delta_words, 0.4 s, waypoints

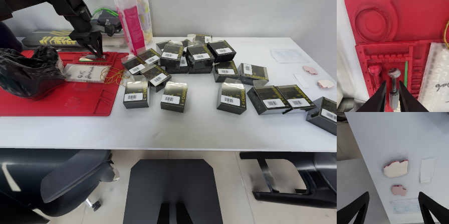R 580 217 277, 2 99 17, -99 -1 14, 71. L -294 271 436, 0 100 1, -6 1 -100, 18. Base. Camera 299, 0 87 49, 100 0 0

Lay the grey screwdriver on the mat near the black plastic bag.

R open 1 L down 10 near 2 tipnear 1 tipright 1 close 18 B500500500
